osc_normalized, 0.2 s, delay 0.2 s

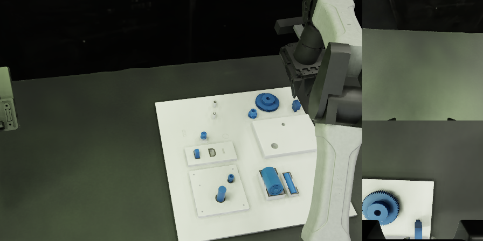R 434 -415 64, 12 -2 -99, 1 -100 2, 31. L 332 253 215, 70 1 -72, 1 -100 0, 73. Camera -107 12 714, 61 -14 -78, -20 -98 2

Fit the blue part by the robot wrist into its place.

[-0.006, -0.003, -0.021, 0.006, 0.010, -0.007, 0.17, 0.000, 0.000, 0.000, 0.000, 0.000, 0.000, -0.97]
